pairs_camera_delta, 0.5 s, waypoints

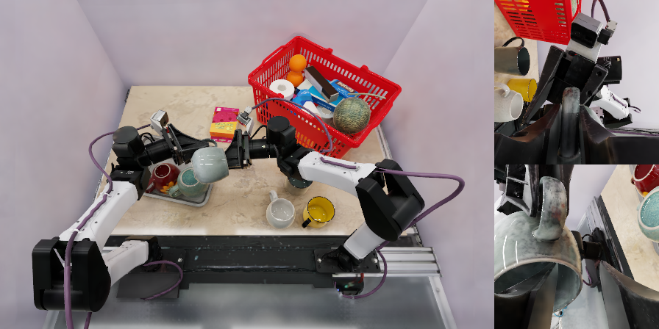R -78 -2 708, -99 6 11, 12 10 99, 46. L -121 -53 694, 87 -38 31, 9 -50 -86, 18. Camera 855, 0 -48 -88

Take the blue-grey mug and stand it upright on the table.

R: position x=+0 y=+0 z=+1 rotation rx=+0.4 ry=-0.1 rz=+0.0 grip=-45 | L: position x=-1 y=-1 z=+0 rotation rx=+0.0 ry=-0.1 rz=-0.1 grip=-18
